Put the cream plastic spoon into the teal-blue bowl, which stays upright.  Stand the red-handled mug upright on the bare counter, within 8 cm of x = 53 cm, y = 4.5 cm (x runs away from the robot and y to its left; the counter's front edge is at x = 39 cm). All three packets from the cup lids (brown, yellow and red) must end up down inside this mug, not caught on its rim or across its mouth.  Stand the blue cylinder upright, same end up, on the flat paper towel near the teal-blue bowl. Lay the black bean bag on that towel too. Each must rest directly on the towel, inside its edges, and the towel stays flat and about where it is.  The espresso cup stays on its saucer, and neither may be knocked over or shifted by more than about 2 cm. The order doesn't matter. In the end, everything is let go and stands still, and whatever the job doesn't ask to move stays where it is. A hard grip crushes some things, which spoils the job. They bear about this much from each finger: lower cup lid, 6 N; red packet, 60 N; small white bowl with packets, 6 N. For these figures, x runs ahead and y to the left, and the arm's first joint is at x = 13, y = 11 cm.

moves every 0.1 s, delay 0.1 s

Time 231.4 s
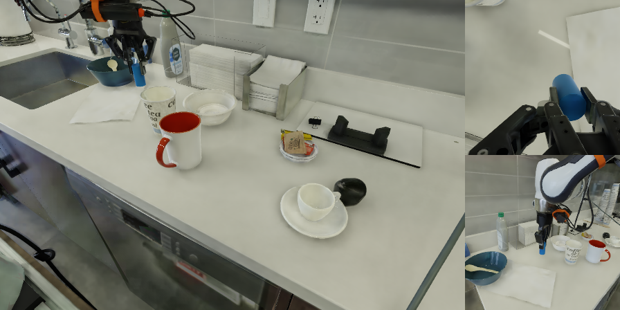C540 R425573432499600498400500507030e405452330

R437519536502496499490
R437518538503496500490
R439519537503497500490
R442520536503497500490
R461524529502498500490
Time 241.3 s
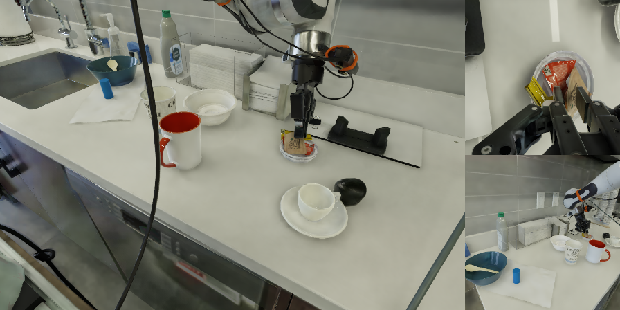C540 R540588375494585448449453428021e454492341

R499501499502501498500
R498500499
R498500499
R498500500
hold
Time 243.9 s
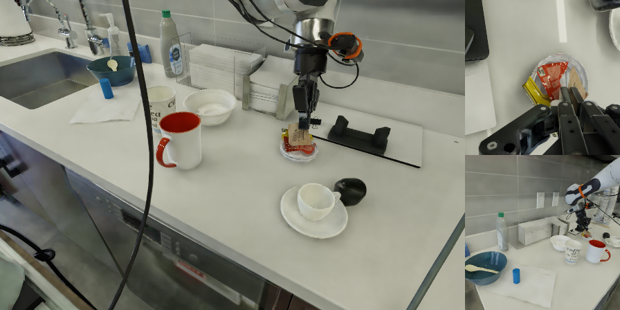C540 R542580376496587451446457428007e453487340

R494483495498500503493
R494491495498499503493
R495495496498499503493
R495496496498499503493
R495496496498499503493
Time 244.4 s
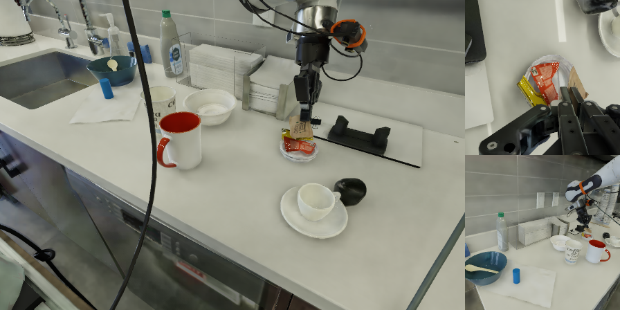C540 R541577375496587451445457428007e452486339

R496496497499498502493
R498497499
R499497499
R499497499
R499498500
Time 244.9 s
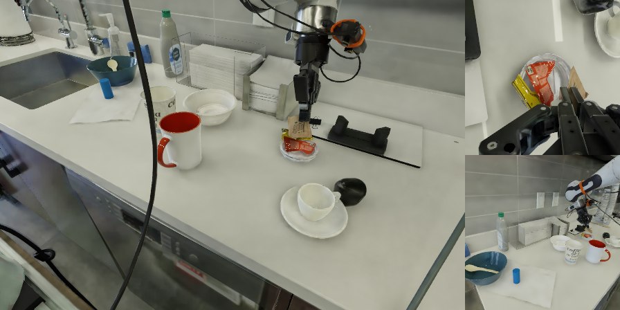C540 R540576375495587450447455428007e452486339

hold
hold
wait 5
R486494496502507498493
R473487494504513495493
R455476493508522491493
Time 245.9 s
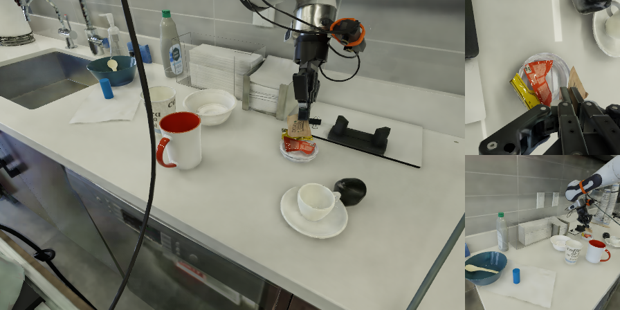C540 R539575374494586450446455429007e451483338

R440469493511528487493
R429464491514532486493
R422463488515534485493
R419465485516535485493
R418468484516536484493
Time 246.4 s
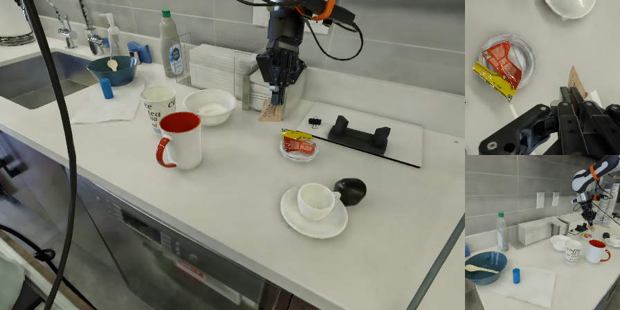C540 R518562372493592462417474450007e434460325

R417475484516536484493
R417480485516536484493
R416489486517536484493
R417495487517536484493
R424502488516533485493
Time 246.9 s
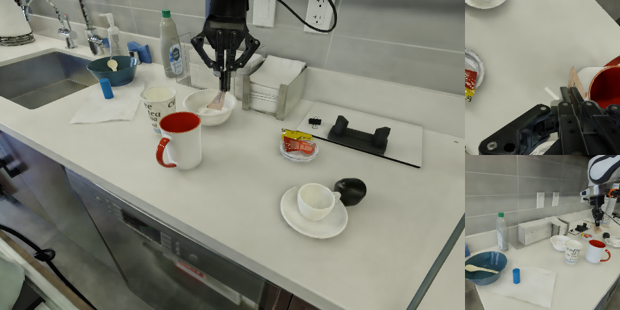C540 R492554367498597476402494483007e415445305

R432505489515530486493
R457504492511521489493
R479501496508514492493
R496498500505508495493
R504497504504506496493
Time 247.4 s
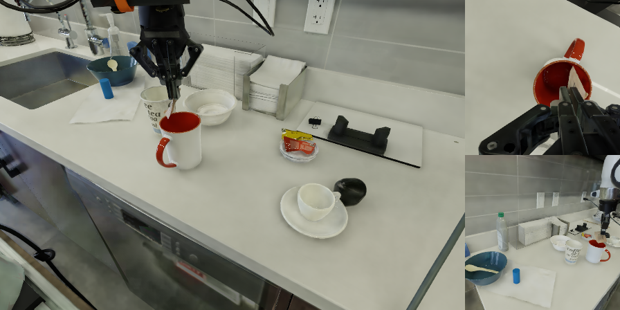C540 R470556362505599488401506509007e399441286

R508497506503504497493
R508497507503504497493
R507497505502503497493
R506498503
R504499501
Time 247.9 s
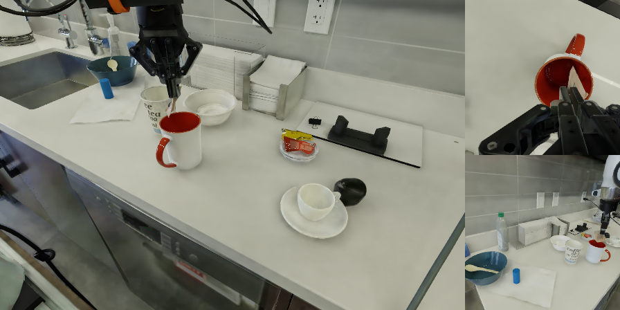C540 R472556364507599490401508513007e398441285

R502499500
hold
hold
hold
R500511500
R500523499
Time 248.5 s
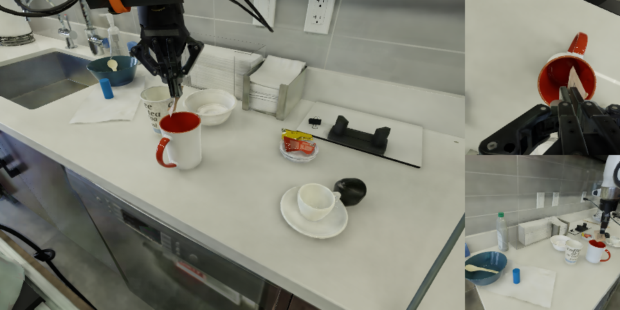C540 R472556364508599490401509514007e399441285

R500535499
R499543499
R500534499
R500532500
R501528500
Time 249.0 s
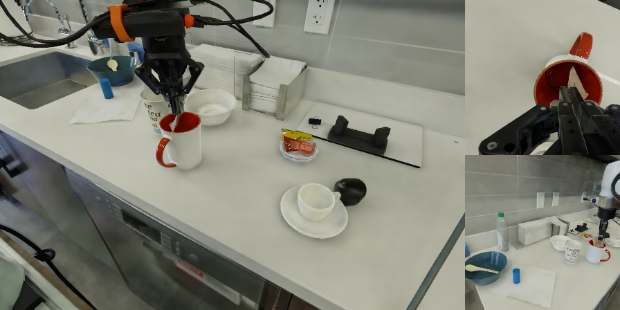C540 R472567363508599490401509513007e401441289

R501527500
R501522499
R501519499
R501517499
R501515499
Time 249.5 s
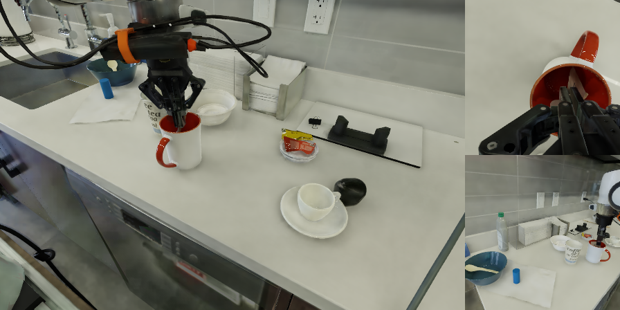C540 R472573364508599490401509513007e404442293

R501515499
R501515499
R501515499
R501514498
R501511498
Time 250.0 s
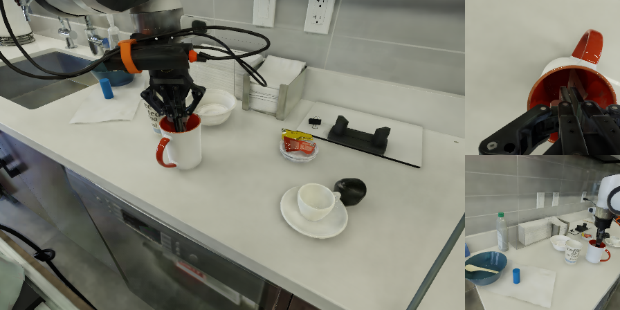C540 R472577364508599491401509513007e406442296

R501508498
R501506499
R501504499
R501504499499500501514
R501503499500500501512
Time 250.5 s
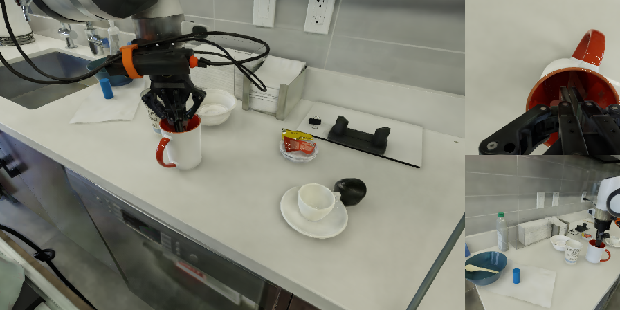C540 R472579364508599490401509513007e407442297

R501501499500500500512
hold
hold
hold
hold
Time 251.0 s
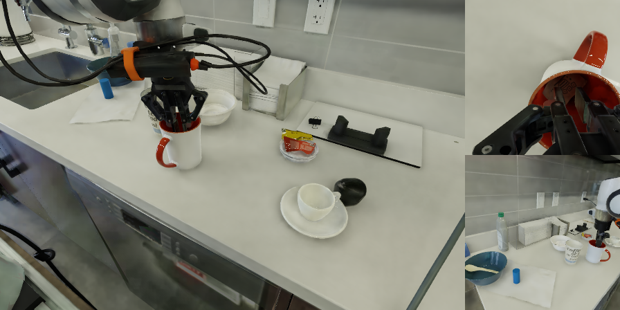C540 R472579363507599490401509513019e407442297

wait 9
R500484500
R500469500
R508460500501511504500
R516456499502522507500
R530467501503531511500
R541481503503535512500
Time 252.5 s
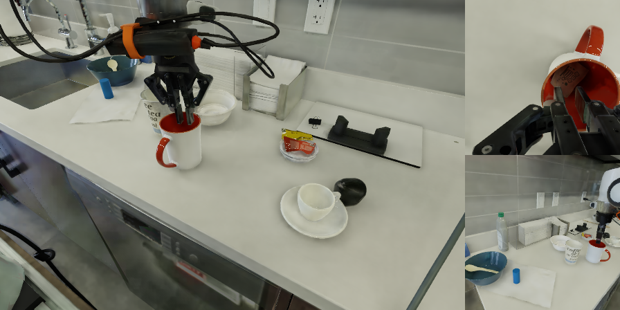C540 R477568364503600493404505528019e407442294

R550493504502536513506
R554501507502537514506
R556505510501537514507
R557506512501537515500
R557507513502537515500
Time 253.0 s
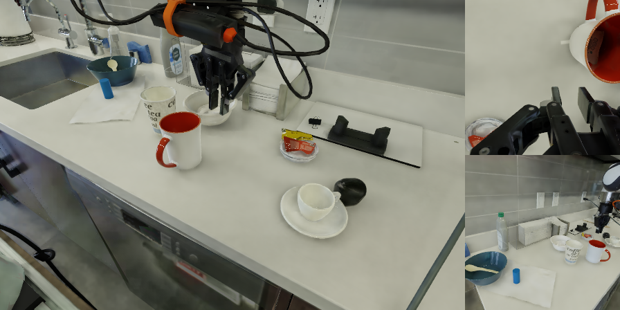C540 R497564364489599501427491568027e416444301

R558508514502537515500
R558511514503537515505
R557514514503537515505
R556519515503536515510
R555523515504536515506
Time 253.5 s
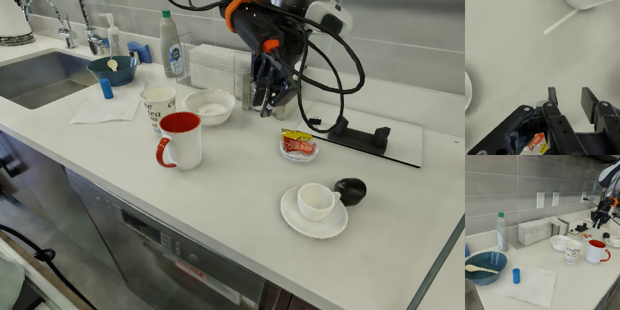C540 R516565366480597513463480591033e429451311

R553528516504536515505
R552532515505536515500
R548534515505534515500
R545534514505533514500
R530525513504523511500
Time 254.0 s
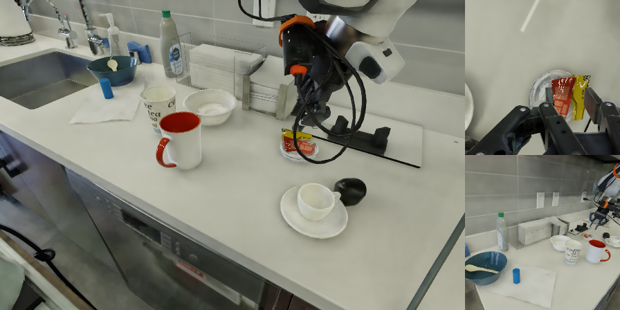C540 R535574368478593528510473596038e444461318

R517515512503513509500
R506506512502506507500
R500501512503503506500
R498500511503502505500
R497501509503502505500
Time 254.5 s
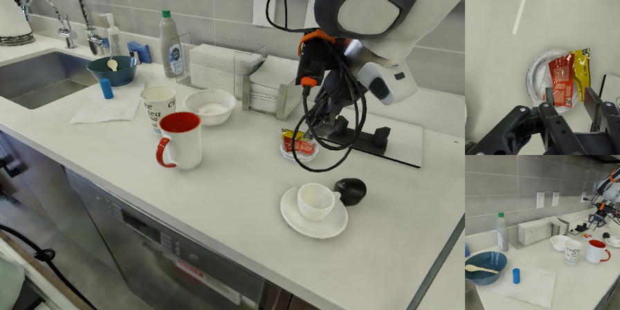C540 R542579369477592532524473593038e451468320

R498503506502501504500
R500504504501501502500
R500503502
hold
hold
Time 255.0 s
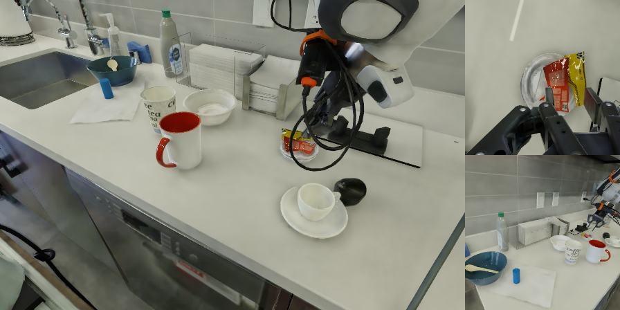C540 R541580371475590534527472592038e452469321

R500498500
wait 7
R498509500501499499500
R496519500502498497500
R495525501502498497500
R496529503502498496500
R499523502502498496500
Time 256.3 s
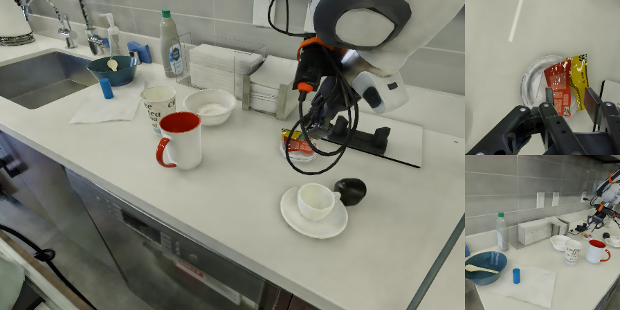C540 R540583371475590535527472592038e452470321

R500520503502498496500
R500518503501498497500
R501514502501498497500
R501514503501498497500
R502514503501498496500
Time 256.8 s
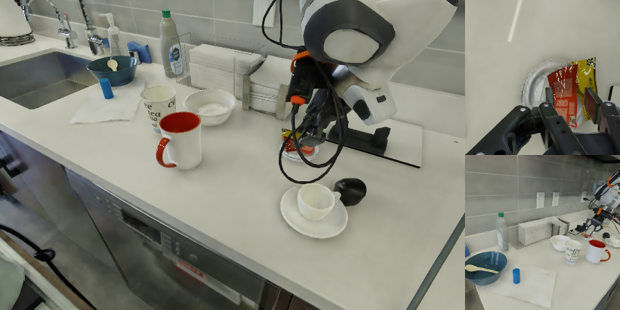C540 R539588373474590536527471592038e453471322

R502515503501498496500
R501516503501498496500
R500517503501498497500
R500517503501498497500
R501514502501498497500
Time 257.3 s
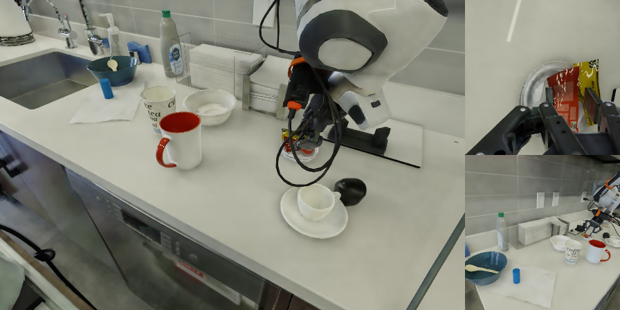C540 R538591374475590536527471592038e453472322

R502511501501498496500
R503508500501498496500
R503507500501498496500
R503507499501498497500
R503507499500498497500
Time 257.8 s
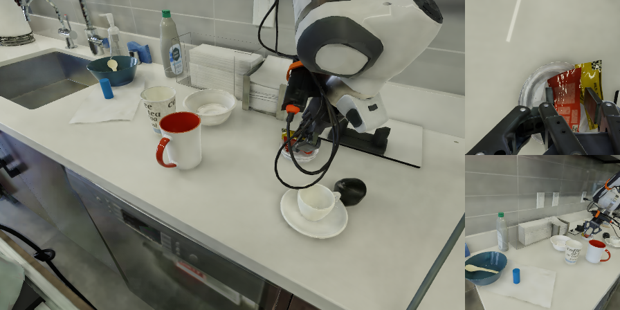C540 R538592374475590536526470592038e454473323

R502506499500498497500
R501505500
R500504500
R499503500
R499502500
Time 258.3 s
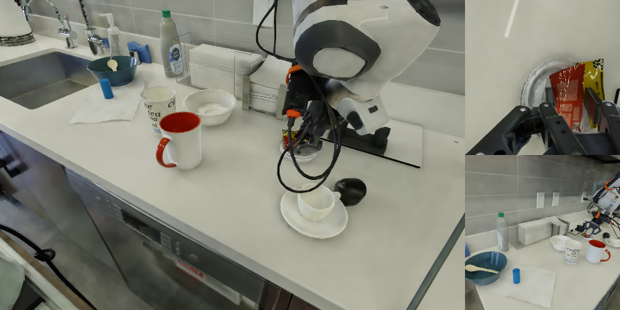C540 R539593374477590536524469592038e454473323

R498502500
R498502500
R498502499
R498502499
R498502499
R498502499
R498502499
R498502499
R499502499
R500503499
R500503499
R500503499
R500503499
R500503499
R500503499
R500503499
R500503499500500501461
R500503499500500501461
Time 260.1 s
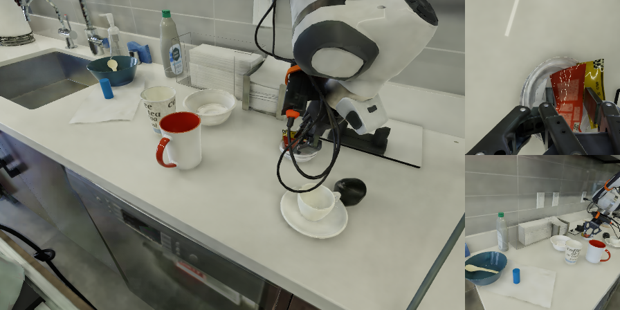C540 R539593374477590536523469592036e454473323

R500503499500500501463
R501501500500500501469
R501502500500500501469
R501502500500500501470
R501493500
R501484500
R501476500
R500467500
R500459500
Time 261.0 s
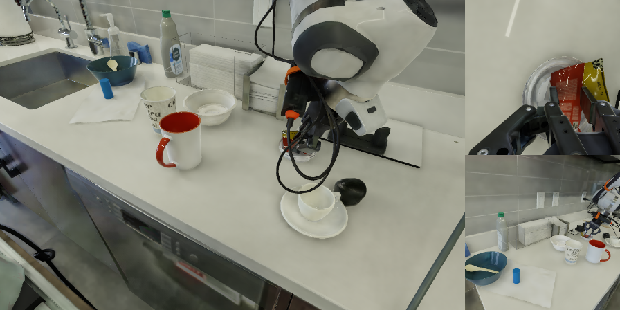C540 R538593374477590536523469592029e453472323

R500452500
R500458499
R499466498
R499475498
R498481497
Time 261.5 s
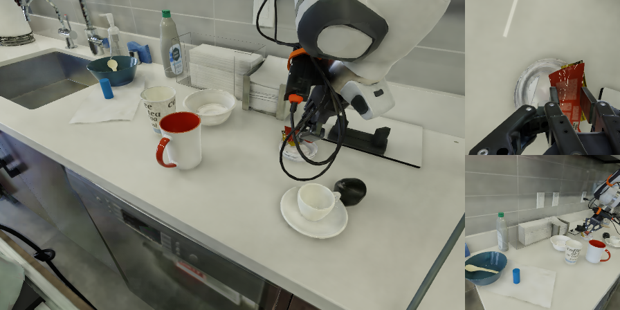C540 R539586375477590537523468592029e451470322

R498483497
R499483497
R499483498
R500486499
R501492500
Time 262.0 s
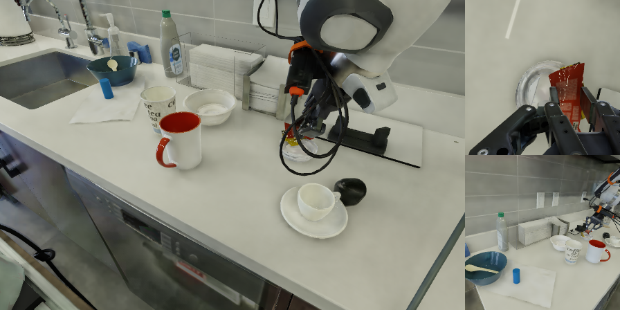C540 R538582374476590536524470592029e451468321

R501498500
R501503500
R501504500
R501504500
R501504500
R501504500
R501503500
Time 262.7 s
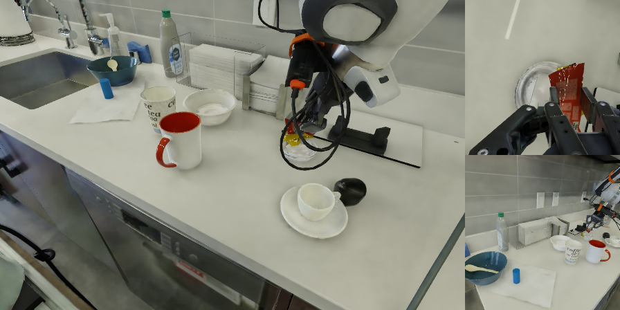C540 R538581374476590536524470592029e450467321

R501502501
R502501501
R502500501
R502500501
R502499501
R490494499497500495490
R477489497494501490490
